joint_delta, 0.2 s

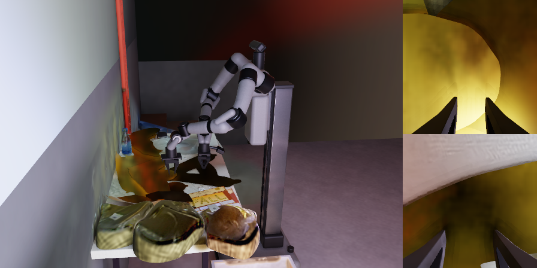R joints -36 11 -80 -93 -57 -5 -79, 293 121 19, 2 -2 -100, 9 100 -2, 43. L joints -31 39 -49 -94 -32 40 -71, 467 199 27, -1 1 -100, -100 -8 1, 25. Camera 480 1865 840, -9 -93 -34, -100 10 0

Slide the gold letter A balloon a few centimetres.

R500500500501500500500501 L502499501502500497502501
